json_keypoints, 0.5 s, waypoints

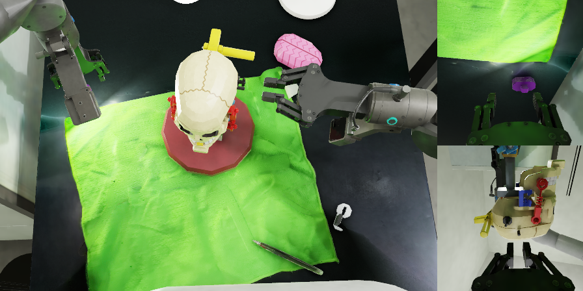R 399 -61 226, 18 98 -1, -98 18 -4, 14. L 497 250 68, 0 1 -100, -31 95 1, 54. Camera 105 19 891, 30 -1 -95, -3 -100 0
{"right": {"points": [378.1, -179.2, 227.3, 416.2, -64.1, 226.8, 382.8, -58.1, 225.4]}, "left": {"points": [497.2, 248.3, 187.6, 486.1, 285.0, 68.0, 508.8, 214.6, 67.2]}}

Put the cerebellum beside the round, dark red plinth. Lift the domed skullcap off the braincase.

{"right": {"points": [378.2, -179.2, 227.2, 415.6, -64.0, 226.9, 383.3, -58.2, 225.5]}, "left": {"points": [496.7, 266.3, 169.0, 485.0, 303.0, 49.5, 510.3, 233.6, 48.6]}}
